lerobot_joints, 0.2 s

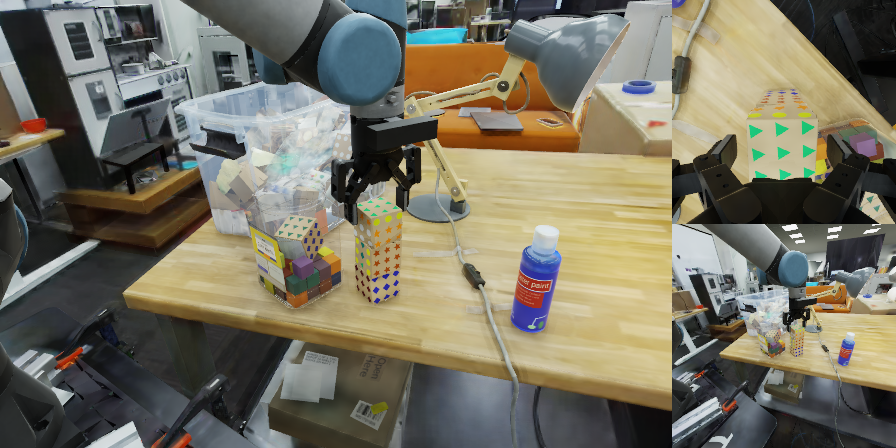R joints -214 -75 112 -127 -90 87, 509 -177 158, 0 1 -100, -86 51 1, 80. Camera 4 -464 458, 71 52 -48, 56 -82 -6
{"j1.pos": -213.7, "j2.pos": -74.9, "j3.pos": 112.0, "j4.pos": -126.8, "j5.pos": -89.8, "j6.pos": 87.1, "grip.pos": 94}

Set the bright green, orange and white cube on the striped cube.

{"j1.pos": -213.7, "j2.pos": -75.6, "j3.pos": 111.4, "j4.pos": -125.5, "j5.pos": -89.8, "j6.pos": 87.1, "grip.pos": 94}
